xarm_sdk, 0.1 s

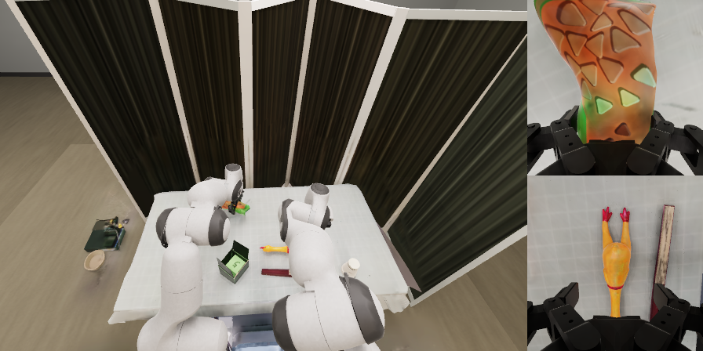R 438 -178 201, 0 0 -100, -100 0 0, 85. L 659 181 80, 0 1 -100, 94 -33 -1, 72. Camera -107 33 1150, 70 0 -72, 2 -100 3
right.set_servo_cartesian([437.8, -178.2, 201.1, -179.7, 0.2, -89.9])
right.set_gripper_position(847)
left.set_servo_cartesian([659.1, 181.0, 79.5, -179.6, -0.7, 70.5])
left.set_gripper_position(717)

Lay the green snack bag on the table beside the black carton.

right.set_servo_cartesian([437.8, -178.3, 201.1, -179.7, 0.2, -89.9])
right.set_gripper_position(850)
left.set_servo_cartesian([660.4, 178.6, 80.5, -179.8, 0.5, 70.3])
